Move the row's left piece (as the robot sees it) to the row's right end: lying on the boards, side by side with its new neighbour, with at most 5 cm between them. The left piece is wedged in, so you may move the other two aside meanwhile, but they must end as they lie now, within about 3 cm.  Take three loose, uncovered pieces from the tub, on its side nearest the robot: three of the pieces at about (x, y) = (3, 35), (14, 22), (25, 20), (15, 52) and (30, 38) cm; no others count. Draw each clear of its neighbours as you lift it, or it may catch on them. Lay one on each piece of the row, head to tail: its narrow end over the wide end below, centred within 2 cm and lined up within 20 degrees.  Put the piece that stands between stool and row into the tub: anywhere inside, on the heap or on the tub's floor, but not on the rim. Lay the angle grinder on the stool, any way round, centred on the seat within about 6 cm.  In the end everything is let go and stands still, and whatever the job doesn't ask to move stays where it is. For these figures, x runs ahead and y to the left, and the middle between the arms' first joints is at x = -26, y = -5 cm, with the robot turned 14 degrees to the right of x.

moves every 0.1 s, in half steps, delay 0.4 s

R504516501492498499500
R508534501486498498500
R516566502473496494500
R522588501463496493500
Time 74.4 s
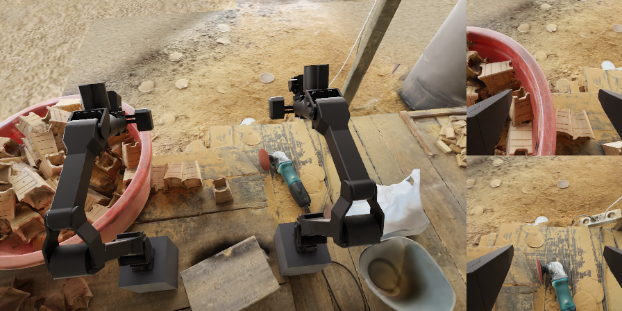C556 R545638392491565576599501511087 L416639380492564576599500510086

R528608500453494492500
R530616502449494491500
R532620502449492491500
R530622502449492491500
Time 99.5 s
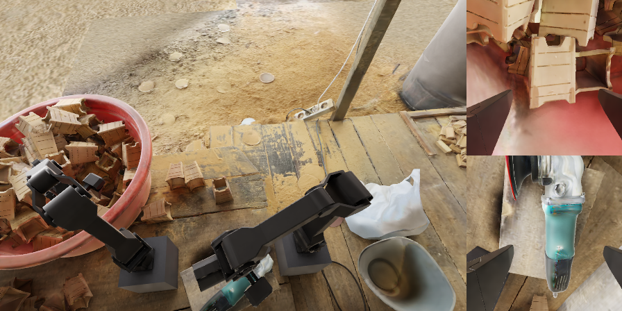C556 R502690278502600500561499421086 L370703332497600500544501590085

L498550502
L498538502
L500536500
L500520500
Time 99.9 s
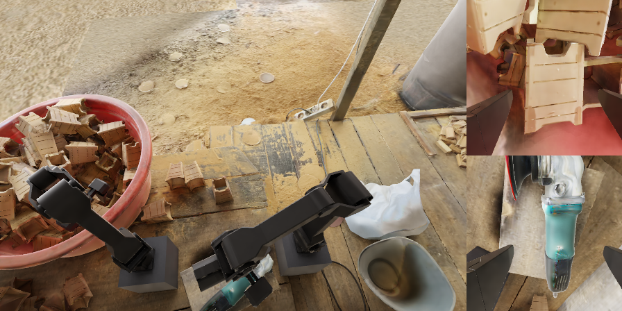C556 R502690278502600500561499421086 L368716333497600500544501590085

L502508498
hold
hold
hold
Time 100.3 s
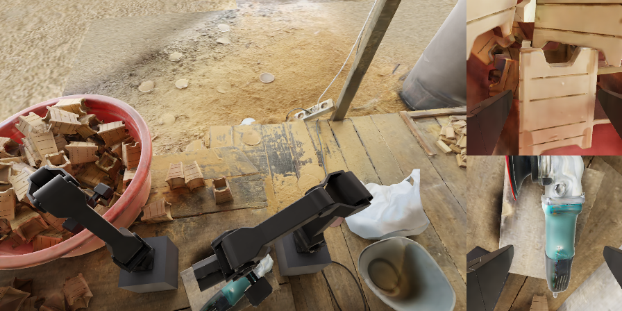C556 R502690278502600500561499421086 L368724333497600500544501590085

hold
L500500500500500500460
L500502500500502500460
L500500500500500500460
L502500500500500500460
L500500500500500500460
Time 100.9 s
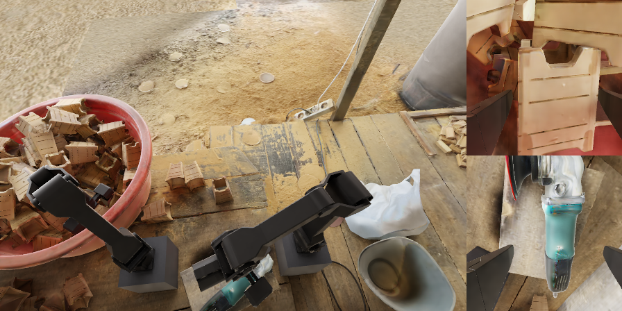C556 R502690278502600500561499421086 L368724333497600500544501590079

L500502498500500500460
L502494498
L508490497
L508484497
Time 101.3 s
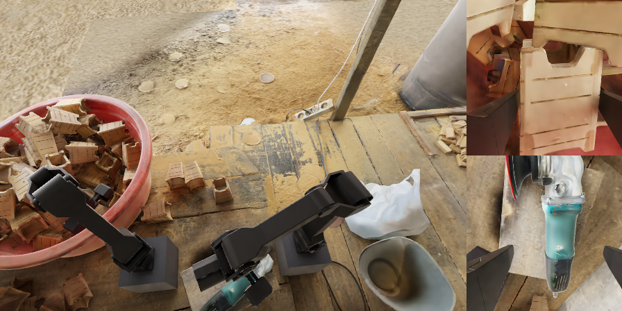C556 R502690278502600500561499421086 L368724333497600500544501590070

L506482497
L505480497
L504480499
L505480497
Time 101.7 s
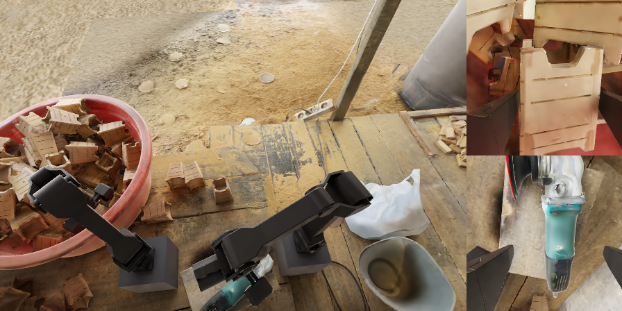C556 R502690278502600500561499421086 L368723333497600501544501590070

L502478498
L505480497
L505480497
L504478499
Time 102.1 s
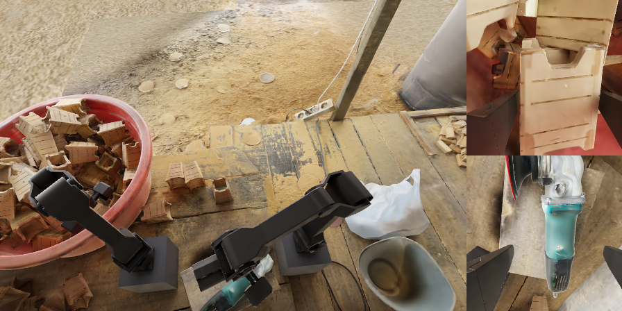C556 R502690278502600500561499421086 L370719332497600501544501590070

L504478499
L506464499
L508452499
L508424501
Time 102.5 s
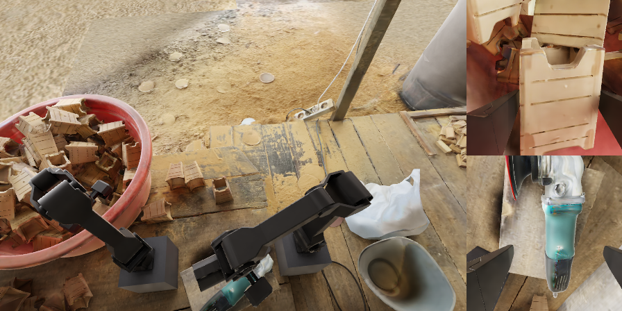C556 R502690278502600500561499421086 L370715332496600501544501590070

L506404501
L503384506501518504490
L503374510503536508490
L502368516504558515490
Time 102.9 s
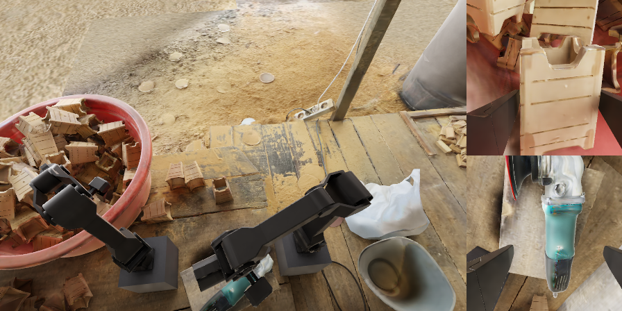C556 R502690278502600500561499421086 L372707332497600501544501590070

L506370519506572517490
L515388524506580517490
L525404526504580517490
L538430529502580514490
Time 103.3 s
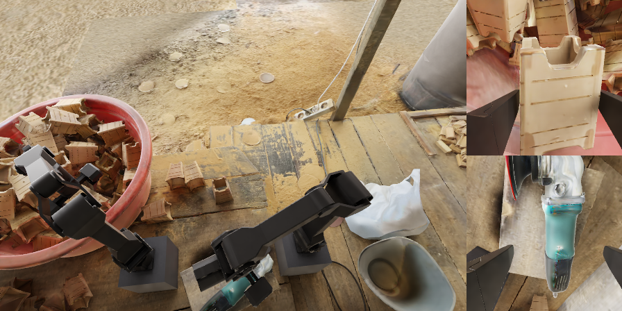C556 R502690278502600500561499421086 L373684333494600502558502581070

L550448531500582514490
L564472533498584514490
L570484536498582514490
L574494536498582512490
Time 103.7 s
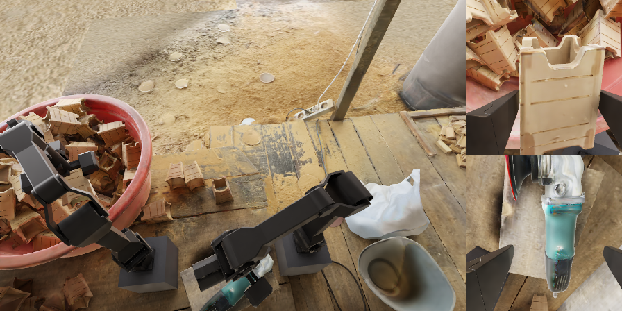C556 R502690278502600500561499421086 L375664337487599510589507546070

L578500539496582512490
L579500539496582512490
L579500539496582514490
L579502539496582512490
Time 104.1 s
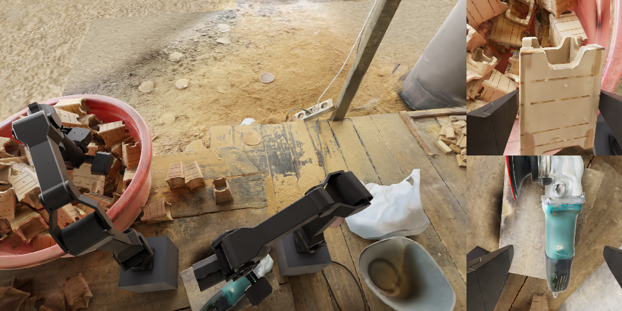C556 R502690278502600500561499421086 L387657344487598517598515490070

L579502539498582512490
L578500539498582512490
L578500539498582512490
L579502539496582514490
